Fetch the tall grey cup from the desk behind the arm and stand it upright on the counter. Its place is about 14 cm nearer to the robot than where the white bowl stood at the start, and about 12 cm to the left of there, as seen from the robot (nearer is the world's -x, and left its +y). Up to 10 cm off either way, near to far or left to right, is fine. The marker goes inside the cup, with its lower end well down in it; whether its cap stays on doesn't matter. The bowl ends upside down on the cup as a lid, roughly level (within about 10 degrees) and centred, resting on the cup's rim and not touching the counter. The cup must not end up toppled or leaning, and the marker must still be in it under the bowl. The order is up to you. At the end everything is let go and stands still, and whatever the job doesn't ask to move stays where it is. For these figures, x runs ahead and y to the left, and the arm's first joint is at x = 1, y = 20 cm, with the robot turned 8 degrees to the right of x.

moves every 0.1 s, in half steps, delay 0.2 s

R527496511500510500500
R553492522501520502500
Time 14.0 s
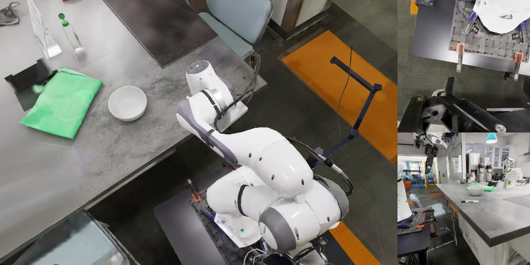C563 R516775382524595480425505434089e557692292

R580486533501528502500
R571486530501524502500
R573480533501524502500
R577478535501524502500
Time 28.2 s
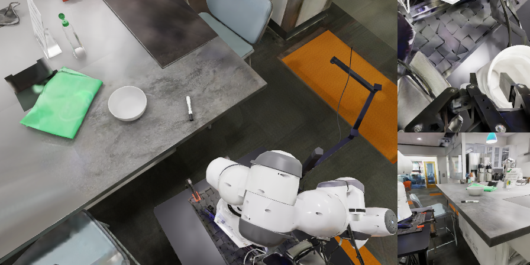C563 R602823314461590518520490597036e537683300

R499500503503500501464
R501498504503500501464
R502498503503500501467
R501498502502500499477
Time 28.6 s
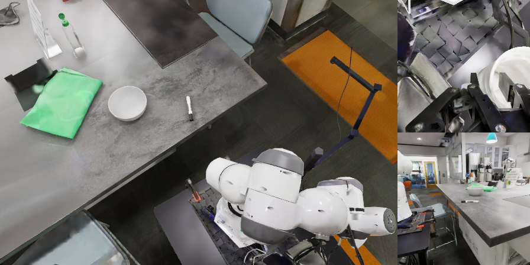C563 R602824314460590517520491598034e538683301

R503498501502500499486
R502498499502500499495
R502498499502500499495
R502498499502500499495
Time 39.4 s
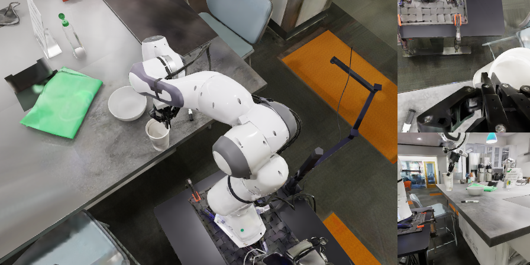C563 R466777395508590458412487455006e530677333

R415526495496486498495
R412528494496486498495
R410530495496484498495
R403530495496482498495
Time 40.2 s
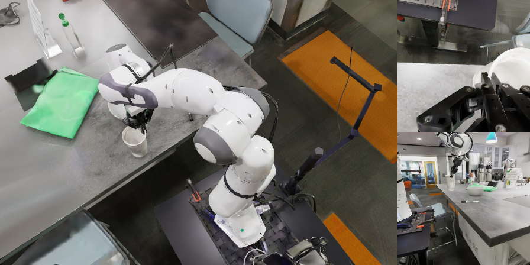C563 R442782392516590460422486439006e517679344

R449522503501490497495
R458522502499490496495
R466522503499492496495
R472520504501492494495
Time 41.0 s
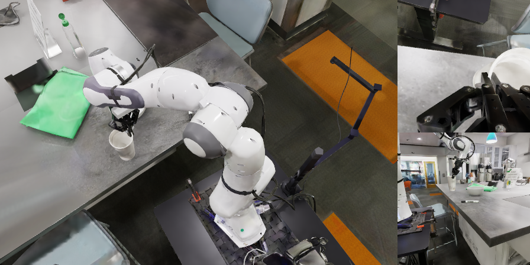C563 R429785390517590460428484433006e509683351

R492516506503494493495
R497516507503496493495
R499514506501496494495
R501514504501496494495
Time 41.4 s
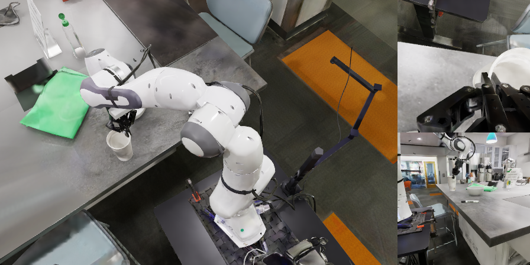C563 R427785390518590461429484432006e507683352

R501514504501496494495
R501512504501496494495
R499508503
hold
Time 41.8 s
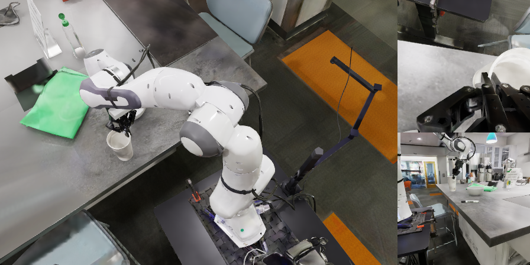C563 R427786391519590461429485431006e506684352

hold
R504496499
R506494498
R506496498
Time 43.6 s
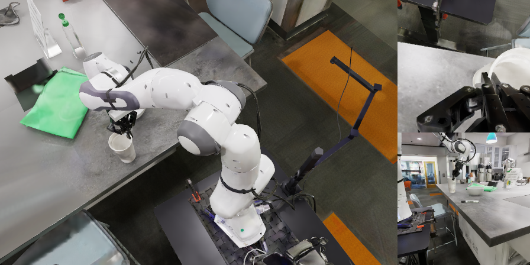C563 R428789390523589461430487430006e505685353

R492536506
R492532506
R493526504
R493522504
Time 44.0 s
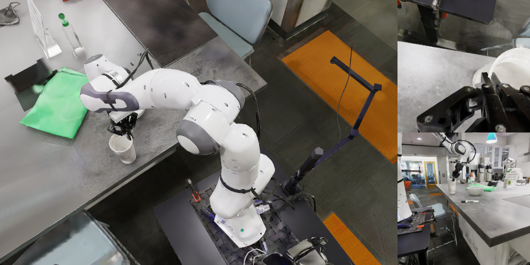C563 R428792390523589460430487430006e504685354

R493520504
R493518504
R493518504
R495516503502500503527
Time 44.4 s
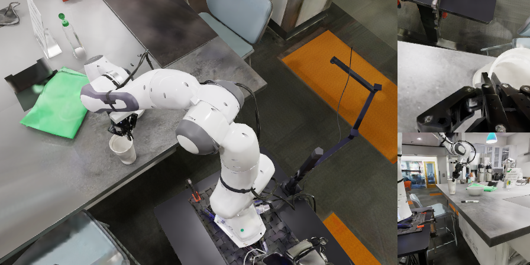C563 R427793390522589460430487430006e504685354

R497512502501500502527
R498508501501500502525
R500508500500500500516
R502506499500500500507
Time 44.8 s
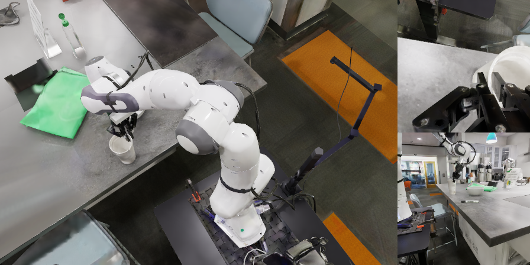C563 R427794391521590462429487430020e504685354

R502504499
hold
hold
hold
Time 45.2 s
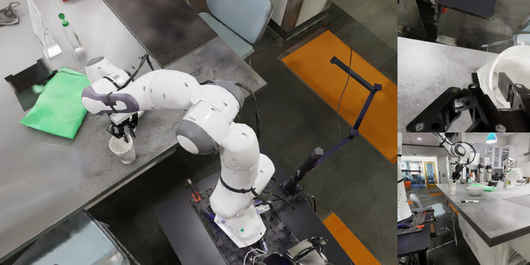C563 R427795390521590462429487430032e504685354

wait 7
R505454511
R507408522
R528406542498506497500
R549416559496512493500
R564442570492518491500
R554466555492516491500
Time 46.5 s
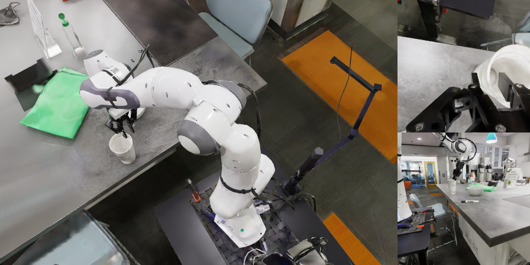C563 R426789393520590462429487431032e505685353

R553482554492514491500
R553490554492514491500
R556494561489516491500
R547496553490512492500
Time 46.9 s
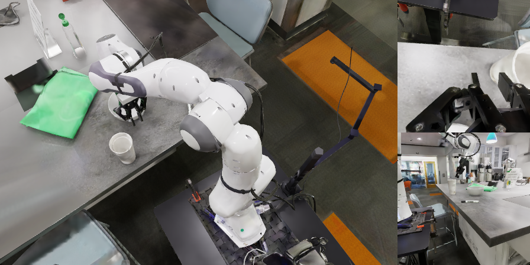C563 R436783404518589459422488439032e508684355

R548500557490512492500
R549506559489512491500
R553508565489514491500
R544506555490512492500
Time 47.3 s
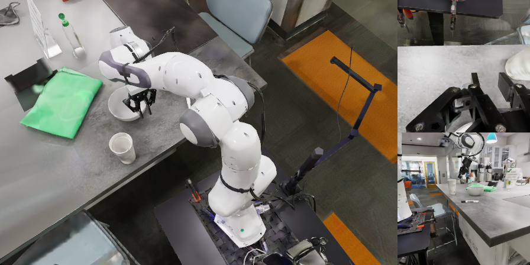C563 R443784411517588456417488445032e508685358

R545510556490512492500
R549512559489512491500
R553516565489514491500
R543512553490512492500
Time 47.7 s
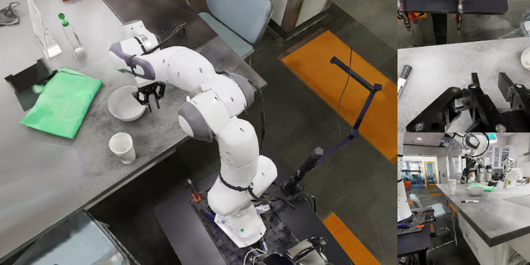C563 R451787421516586452412490453032e508688364

R545516556490512492507
R546516558490514492507
R551518565489514491505
R543512553490512492500
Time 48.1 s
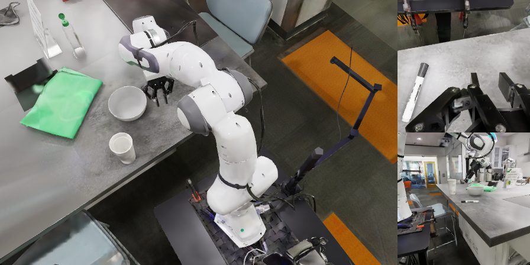C563 R458791430515585449409492460036e507691370

R543514558488512493500
R544516559488514493500
R552520566488516493500
R541514554488514493500
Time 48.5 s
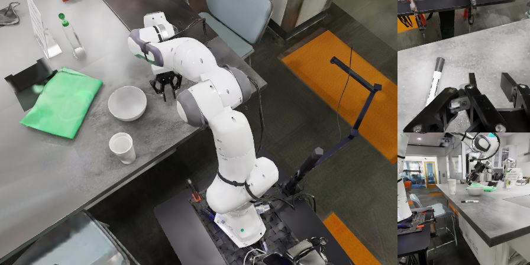C563 R464795437513583446406493467039e507694375

R541516557488514493504
R540516560488516493500
R542518563488516493500
R534514554489516495500
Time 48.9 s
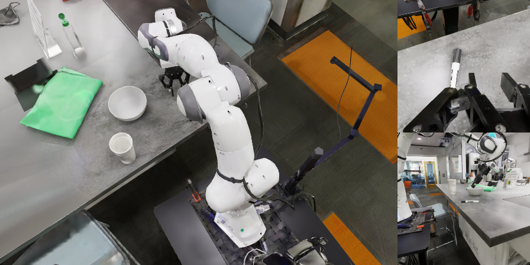C563 R473799447512581443403496475041e507700383

R531514549489516495500
R523510542491514497500
R517506537491514497500
R512502533491514497500
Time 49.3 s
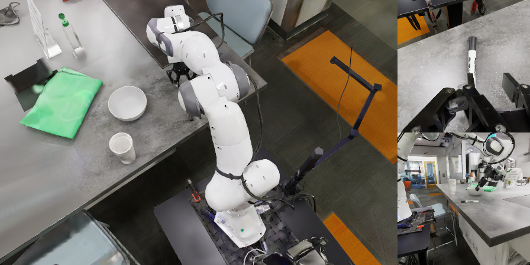C563 R480803455511580441402498480043e507707390

R508500526492512498500
R504498521492512498500
R502496518491512501500
R502496513491510501500
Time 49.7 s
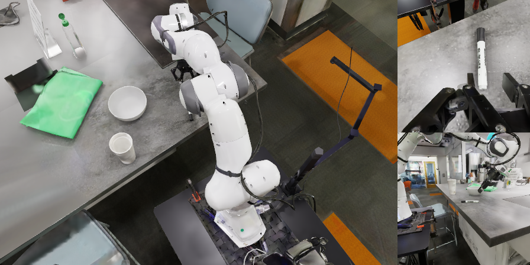C563 R484806460510579440401500484043e508712394

R502496513491510501500
R502496513491512501500
R498494511493510500500
R494492506494510502500
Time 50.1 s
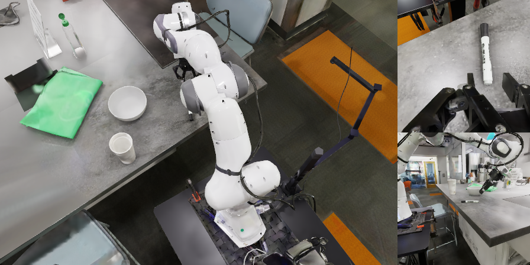C563 R486807463510578439401501485043e508715396

R491490501492508503500
R491488497492508503500
R491488497492508503500
R491488497492508503500
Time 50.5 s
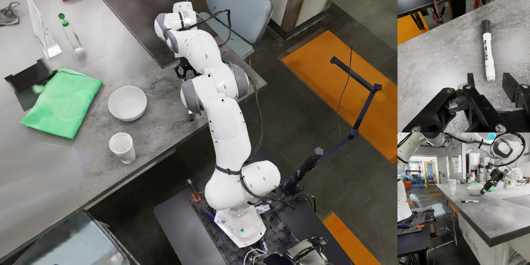C563 R486807464510578439401502486043e508716397

R494492499495506503500
R496496501
hold
hold
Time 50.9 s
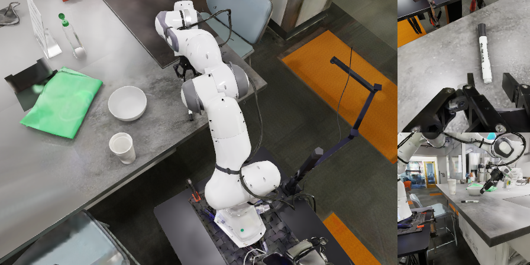C563 R486806464507577437401500489043e509717398

hold
hold
hold
R494524484
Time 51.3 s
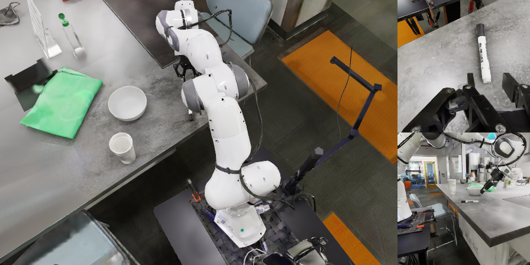C563 R485806464506576436401500490043e509718399

R489548469500496500500
R487564458
R487564463
R491558465503494501500
R494548470506496501500
R497540473506496501500
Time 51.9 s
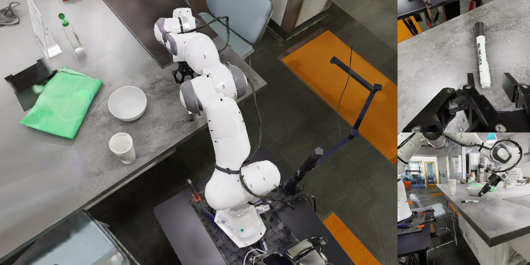C563 R484813460508575434401500489043e507718398

R501532476506496501500
R500526478506496501500
R501516483507496503500
R502512484507496503500
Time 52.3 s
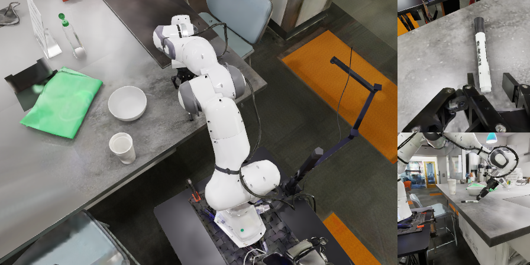C563 R483819457508575434401501488043e506718398

R503512483507496503500
R504514481505496504500
R504514481505496504500
R502512482505496504500
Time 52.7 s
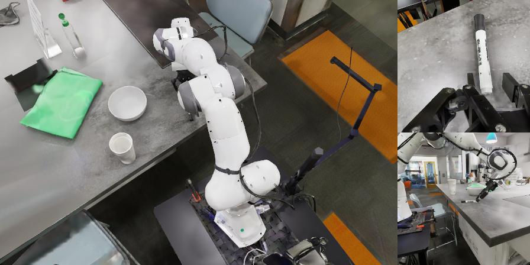C563 R483822456509575434401501488043e506718398

R502506484505496504500
R501502487505496504500
R502500489507496503500
R501498490507496503500
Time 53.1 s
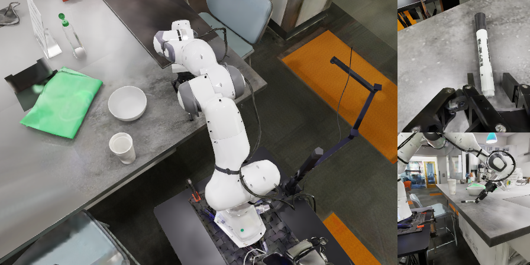C563 R483824455509575434401501488043e506718398

R501498490507496503500
R503498486504496502500
R506502484
R510506486
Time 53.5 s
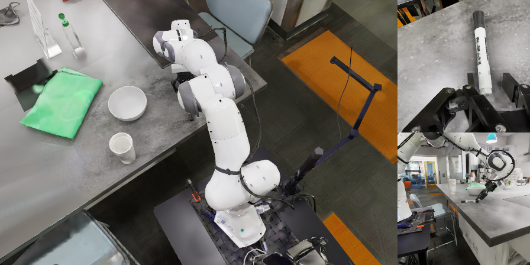C563 R482823455508577436401500488043e506717397

R511510491497496499460
R508508494499498498460
R507506500499498498460
R505502504501498497469
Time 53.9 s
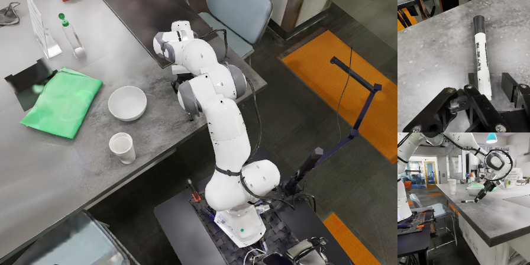C563 R482823453508577436401499487036e506714395

R503500505501498497479
R501500504500500500485
R499500506500500500485
R499500506500500500485
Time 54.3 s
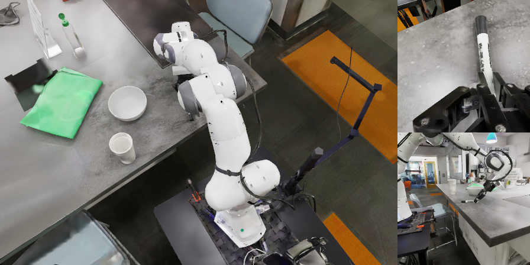C563 R483824453509577436401500486015e506714395

R499500506
R499500506
R499500506
hold
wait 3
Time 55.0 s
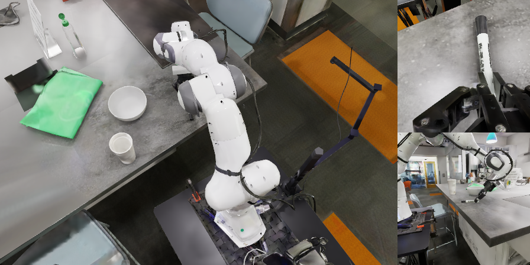C563 R483823453509577437401500486015e506714395

hold
R496458493
R491412489
R476378471512504499490
R463360455525506498490
R448362426538510496490
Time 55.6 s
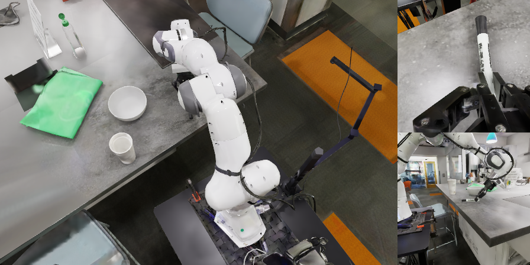C563 R482820454509577437401499486015e507712393

R437374402547512498490
R434388383551512497490
R437398374551514497490
R442404373552516499490
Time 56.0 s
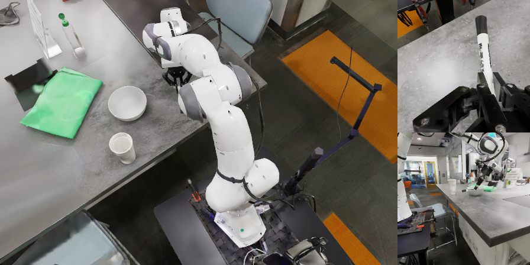C563 R472800450507587451401502489015e509697379

R447408377553516500490
R449412380553516500490
R449412385554516502490
R448418386553516503490
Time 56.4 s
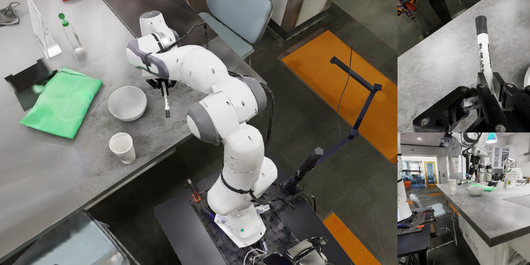C563 R461786439507596472400506494015e514684359

R445424390553516503490
R452440400548514504490
R457456411544512504490
R464468421538512503490
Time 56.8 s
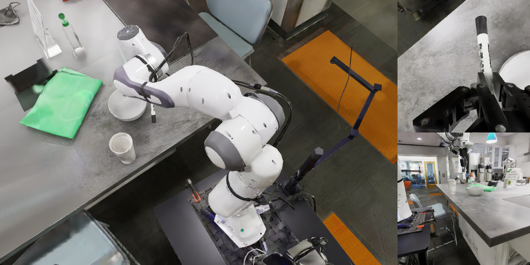C563 R449771424507600498400507501015e524678339

R464476428536512503490
R459478429534512504490
R459480431534510504490
R457484428534510504490
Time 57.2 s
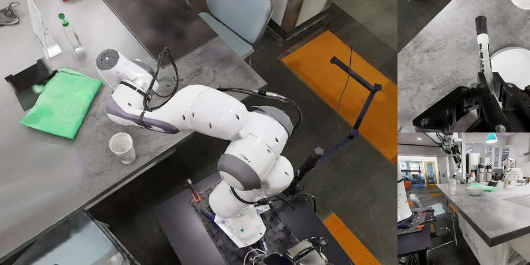C563 R439762411508597522400507507015e530677327

R455488429535510505490
R457492432532510505490
R473498448524508503490
R481502457519508504490
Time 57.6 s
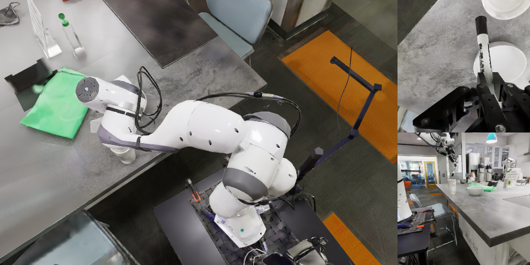C563 R430758401509592538401505512015e530677323

R487504466517508503490
R488504467516506502490
R489506469513506501490
R491508472510506501490
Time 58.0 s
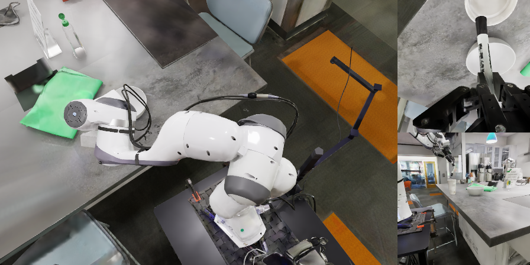C563 R424756395508587548401501514015e530678321

R496510476508506497490
R498510479506506498490
R498508482506508498490
R496506483506508498490
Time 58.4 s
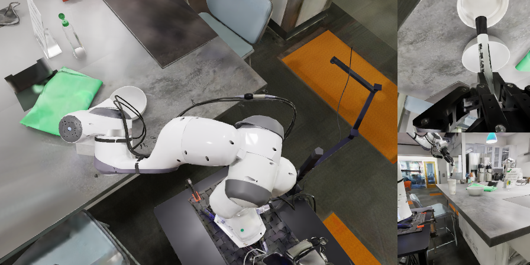C563 R421756391508584554401500515015e529678320

R496506483505506497490
R498506487503506498490
R503508491
R506508494
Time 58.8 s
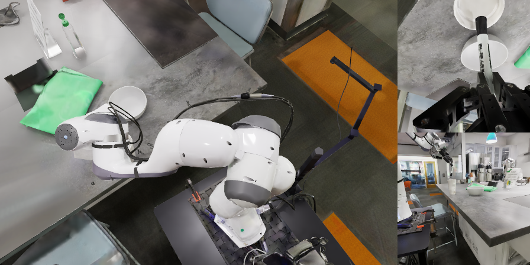C563 R419756389508582557401499516015e528678320

R508508494
R508508494
R508508494
R507506496
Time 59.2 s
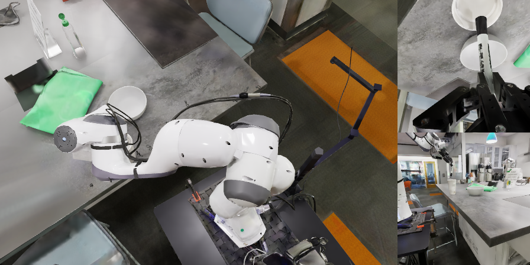C563 R419756389508582557401499516015e527678320

R504504495
R502502496
hold
hold
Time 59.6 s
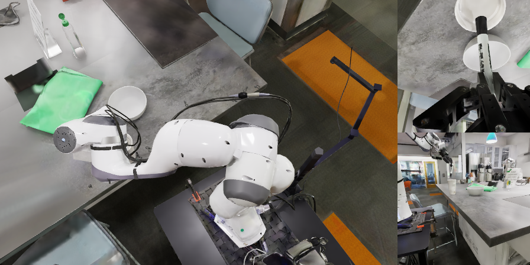C563 R420757388510582557402500518015e527678321

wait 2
R501530502
R501560502
R501588502
R497584499
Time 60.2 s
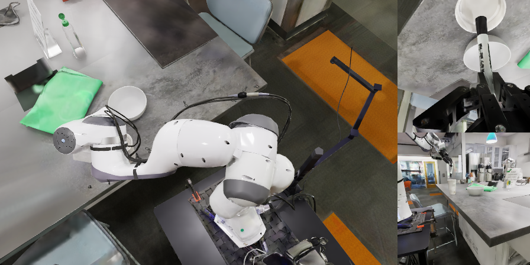C563 R420758388511582557402500519015e527678321

R496590498
R495590496
R496596498
R496582498
